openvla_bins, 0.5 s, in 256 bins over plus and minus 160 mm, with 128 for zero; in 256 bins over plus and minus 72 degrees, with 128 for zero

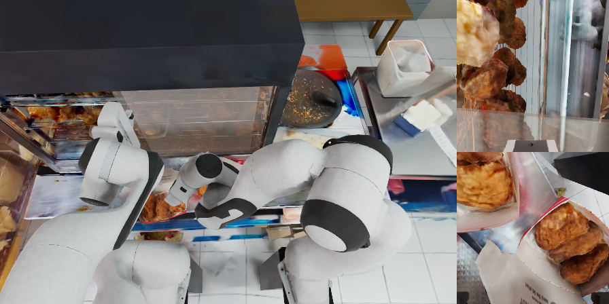R -161 103 969, -40 24 89, -50 75 -43, 78. L -296 -110 821, 10 -82 56, -2 -57 -82, 0. Camera 1100, 1 -46 -89

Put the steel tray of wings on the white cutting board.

128 128 128 128 128 128 254 83 161 152 128 127 128 177
